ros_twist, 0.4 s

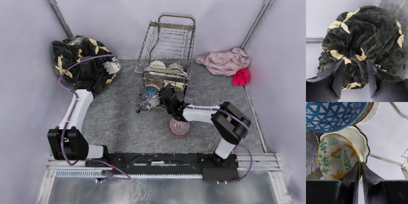R 389 -49 160, 91 22 -34, 28 27 92, 3. L 438 331 281, 92 -5 -40, -39 -39 -84, 40. Camera -168 16 955, 49 3 -87, 1 -100 -3

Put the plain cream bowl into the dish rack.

right_twist: {linear: {x: -0.027, y: -0.003, z: -0.046}, angular: {x: -0.02, y: 0.29, z: 0.02}}
right_gripper: {position: 0.000}
left_twist: {linear: {x: 0.000, y: 0.000, z: 0.000}, angular: {x: 0.00, y: 0.00, z: 0.00}}
left_gripper: {position: 0.040}
